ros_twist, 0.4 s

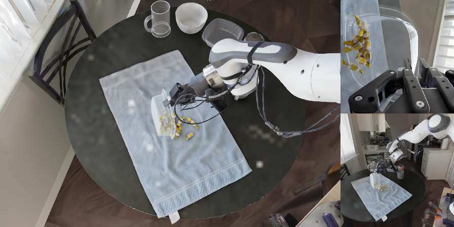R 727 75 202, 32 80 -50, 23 45 86, 16. Camera 329 394 1116, 35 -29 -89, -64 -77 0

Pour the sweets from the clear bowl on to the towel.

twist: {linear: {x: 0.029, y: 0.064, z: -0.002}, angular: {x: 0.19, y: -0.07, z: 0.01}}
gripper: {position: 0.000}
